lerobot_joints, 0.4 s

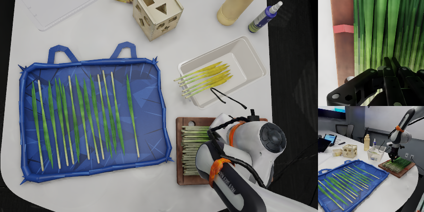R joints -11 13 -5 -145 5 157 -111, 441 -130 68, 0 0 -100, -100 -1 0, 7. Camera 435 198 853, 17 -15 -97, -1 -99 15
{"j1.pos": -10.7, "j2.pos": 12.8, "j3.pos": -4.8, "j4.pos": -144.6, "j5.pos": 5.4, "j6.pos": 157.5, "j7.pos": -111.5, "grip.pos": 8}

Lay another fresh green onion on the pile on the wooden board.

{"j1.pos": -9.7, "j2.pos": 8.6, "j3.pos": -5.5, "j4.pos": -145.1, "j5.pos": 4.2, "j6.pos": 153.8, "j7.pos": -108.0, "grip.pos": 25}
